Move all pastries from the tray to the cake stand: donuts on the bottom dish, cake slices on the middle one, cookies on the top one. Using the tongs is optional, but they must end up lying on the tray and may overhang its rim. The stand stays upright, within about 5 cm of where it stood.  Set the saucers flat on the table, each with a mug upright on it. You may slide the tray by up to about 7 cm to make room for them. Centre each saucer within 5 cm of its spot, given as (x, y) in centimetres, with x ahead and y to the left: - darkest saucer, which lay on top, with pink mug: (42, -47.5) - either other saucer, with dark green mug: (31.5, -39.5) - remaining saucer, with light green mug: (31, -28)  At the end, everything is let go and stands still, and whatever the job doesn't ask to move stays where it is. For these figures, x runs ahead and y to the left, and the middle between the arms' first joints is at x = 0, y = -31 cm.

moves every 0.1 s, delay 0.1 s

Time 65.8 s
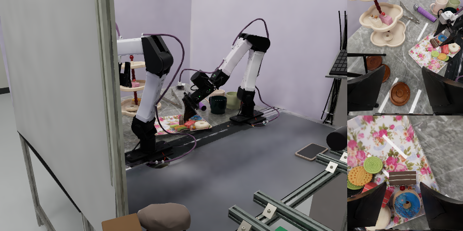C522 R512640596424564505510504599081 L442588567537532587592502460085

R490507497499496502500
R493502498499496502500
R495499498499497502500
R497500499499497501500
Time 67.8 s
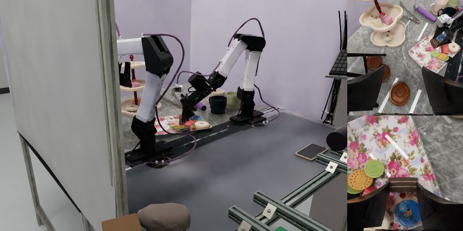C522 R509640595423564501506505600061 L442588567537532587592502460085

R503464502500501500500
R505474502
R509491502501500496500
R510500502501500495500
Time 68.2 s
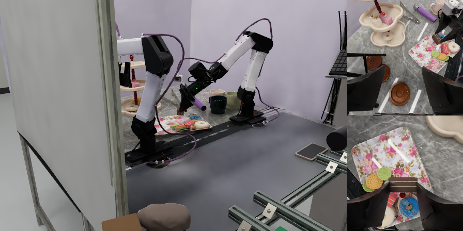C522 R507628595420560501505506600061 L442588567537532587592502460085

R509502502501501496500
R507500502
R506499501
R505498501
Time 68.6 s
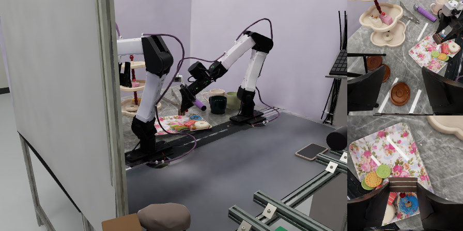C522 R508629595422563501506506600061 L442588567537532587592502460085

R503497501
R502498502
hold
hold
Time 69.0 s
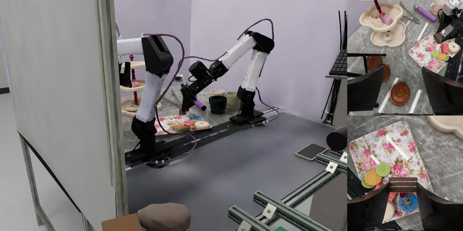C522 R509628595423563501506505600061 L442588567537532587592502460085

hold
R498499501
R498499501
hold
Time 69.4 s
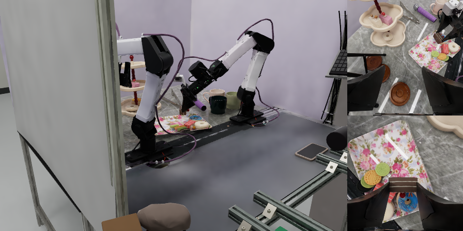C522 R509628596423564501506505600061 L442588567537532587592502460085

hold
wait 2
R496493508497493504500
R492486518495486508500
R486473538494481514500
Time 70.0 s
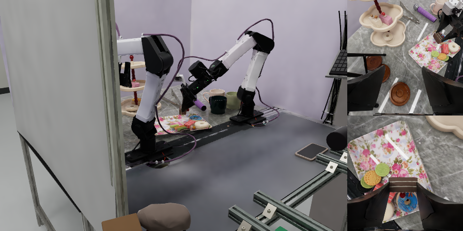C522 R509628598423563501506506600061 L442588567537532587592502460085

R483464548493476520500
R482461553494474522500
R479458553494473524500
R472455554496472527500
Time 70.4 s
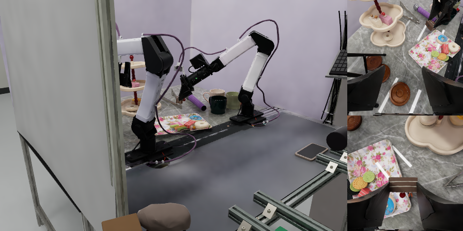C522 R505619620414551494501514599061 L442588567537532587592502460085

R468456555497472528500
R466459555498472528500
R463458556500472529500
R461458555499473530500
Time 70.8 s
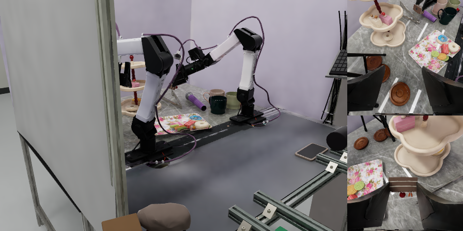C522 R495608645407530481485518597061 L442588567537532587592502460085

R460460555498474530500
R462467551496476527500
R465473549495478524500
R465486529496481517500
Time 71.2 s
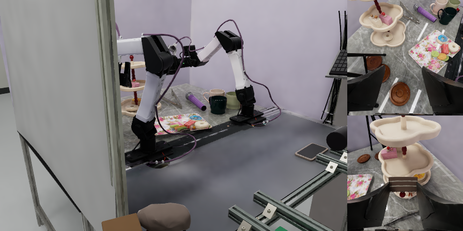C522 R480598669406503466467513593061 L442588567537532587592502460085

R465495512498484512500
R467503488499488505500
R465505475500491502500
R463510467499493500500
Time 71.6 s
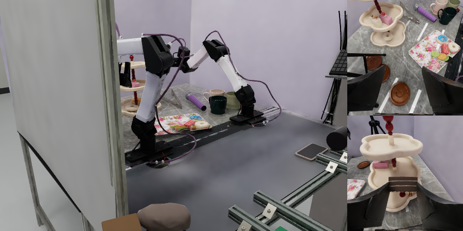C522 R468596677411490456455509589061 L442588567537532587592502460085

R461514469498496499500
R464523479497499497500
R469530486496502496500
R478533494497502495500
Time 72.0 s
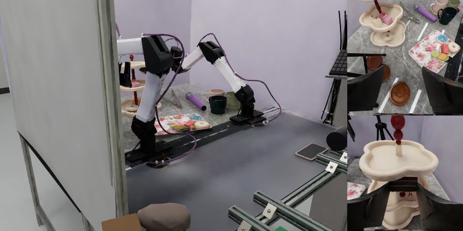C522 R458594667414488450449506586061 L442588567537532587592502460085

R485533498497503496500
R490531499498502496500
R493530499499502497500
R494524498
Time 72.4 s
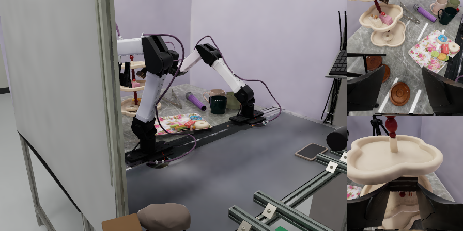C522 R454600666413488452451509587061 L442588567537532587592502460085

R495521497
R496519497
R497518497
R497518497499499498515
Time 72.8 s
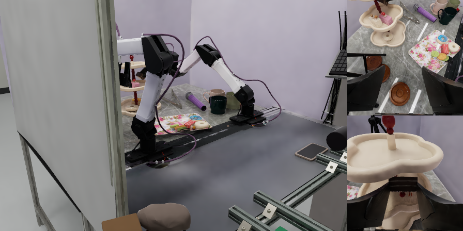C522 R453601666413488452451508587061 L442588567537532587592502460085

R497516497499499498515
R498512497499499498512
R500504498
R501498499
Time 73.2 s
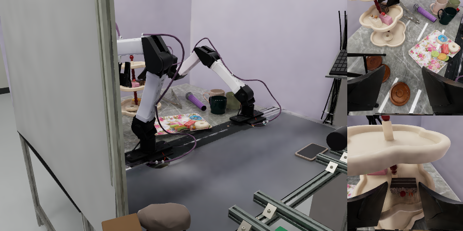C522 R452606666413490452451511587075 L442588567537532587592502460085

R501497500
R501497500
R501497500
R501497500
R501497500
R501497500
R501497500
R501497500
R501497500
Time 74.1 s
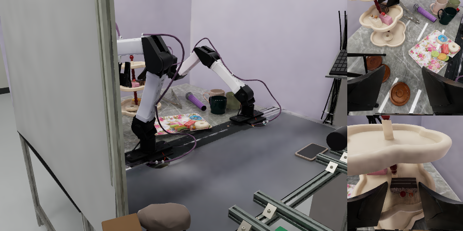C522 R452606665413490452451511587075 L442588567537532587592502460085

R501497500
R501496500
R501497500
R501497500
R501497500
R501497500
R503488501
R505480502
R517475508
R528472513
R541476521
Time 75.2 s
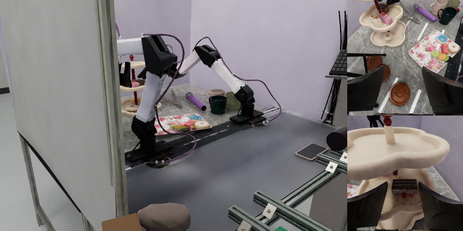C522 R453603666413490452451510586075 L442588567537532587592502460085

R550485525
R554497520501498497500
R555505512503497496500
R549514485506494492500
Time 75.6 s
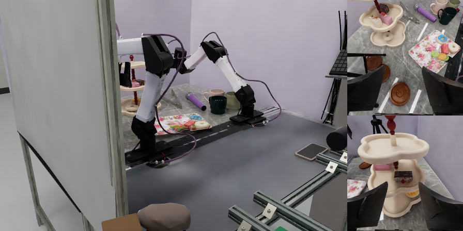C522 R467598675412491454453511588075 L442588567537532587592502460085

R542520462509491489500
R536521446510489488500
R532522438511488488500
R534529433511488486505
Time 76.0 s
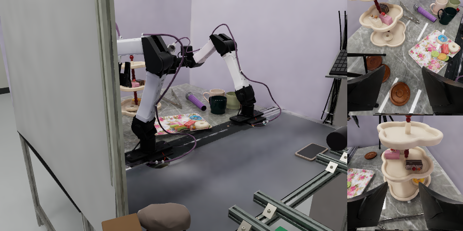C522 R480598668413502451451507587075 L442588567537532587592502460085

R539538429510488483505
R544544426512490480506
R548545425514491478500
R552546426515491478500
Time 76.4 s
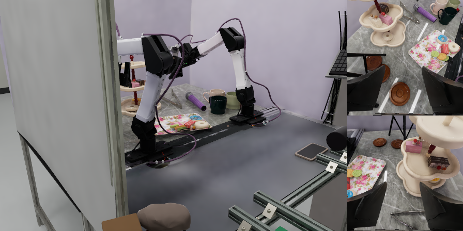C522 R490601649420519444443502582081 L442588567537532587592502460085

R553546430516491479500
R558550435516491479500
R560552439516491479500
R562552442516491479505
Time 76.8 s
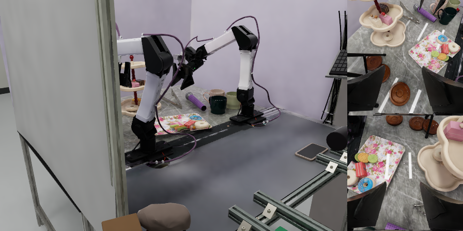C522 R505610627430542442436499577081 L442588567537532587592502460085

R562551444516491480505
R556546450513492482500
R550541455511493483500
R537533469507496486500
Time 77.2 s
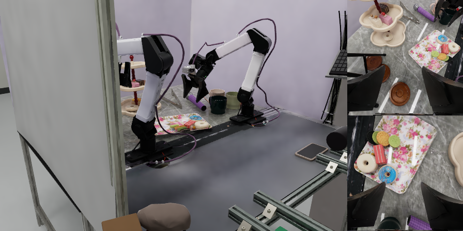C522 R522621608444561443427497568086 L442588567537532587592502460085

R529528477505498487500
R520521488502501489500
R513517494500502491500
R509514497498502493500
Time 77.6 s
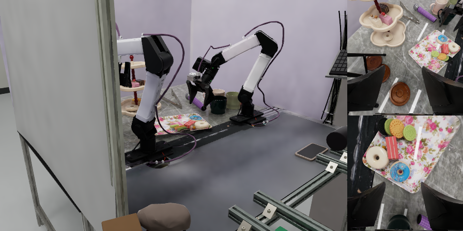C522 R529626602451568446424496565086 L442588567537532587592502460085

R508513497497501493500
R508512496497501494500
R508512496497501494500
R507511496497501494500
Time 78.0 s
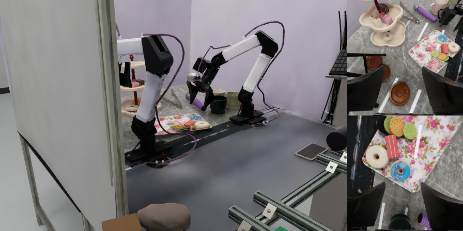C522 R529626602451569447425497566086 L442588567537532587592502460085

R505508497498500496500
R502505498
R501502498
hold
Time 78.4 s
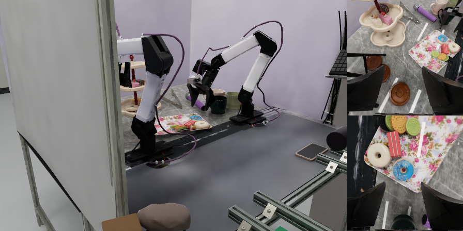C522 R531629601454570446425502567086 L442588567537532587592502460085

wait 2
R491509494
R483519490499500502500
R482527487499500502500
R481527490499501502500
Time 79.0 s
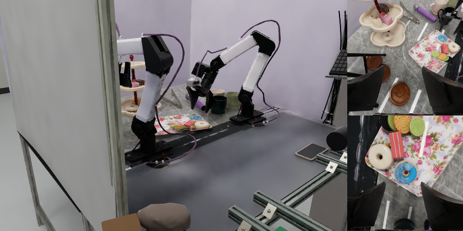C522 R531634598457571444424506565086 L442588567537532587592502460085

R481518495500502504500
R480513497501502505500
R483511498502502505500
R485510498502502505500
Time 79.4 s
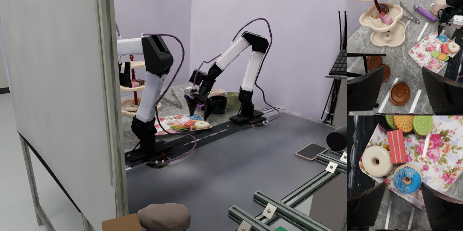C522 R529641595459571442424509565086 L442588567537532587592502460085

R487506500502502504500
R488501502502502505500
R489498503502502505500
R491497504502501504500
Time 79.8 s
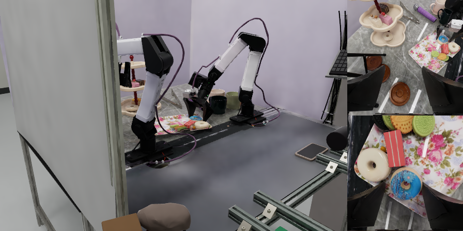C522 R528644593458571443425508565086 L442588567537532587592502460085

R492497503502501503494
R492497503502501503494
R492497503501501503488
R493497502501500503488
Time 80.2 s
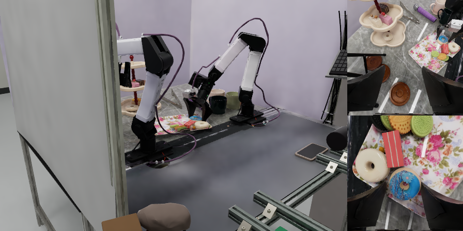C522 R527644594457571444425507566080 L442588567537532587592502460085

R495497502501500502488
R497498501500500501488
R498498501500500501488
R498498501500500501488
